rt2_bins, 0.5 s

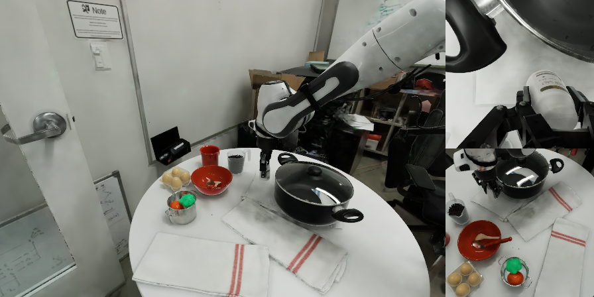R 729 -156 70, -1 -4 -100, -28 96 -3, 40. Camera 454 509 533, 51 -73 -46, -81 -58 1

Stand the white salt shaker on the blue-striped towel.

0 127 130 108 129 127 129 254
